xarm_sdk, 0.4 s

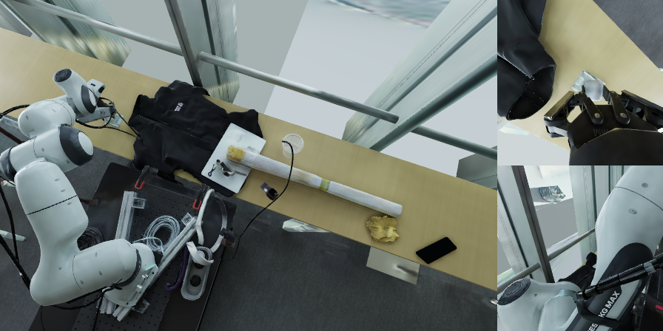R 522 484 55, -3 -1 -100, -63 78 1, 43. Camera 229 -366 1270, 25 9 -96, 36 -93 0
arm.set_servo_cartesian([522.2, 483.6, 54.5, 179.5, -1.9, -141.1])
arm.set_gripper_position(416)

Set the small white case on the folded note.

arm.set_servo_cartesian([529.1, 491.0, 19.2, 179.9, -0.5, -141.1])
arm.set_gripper_position(30)
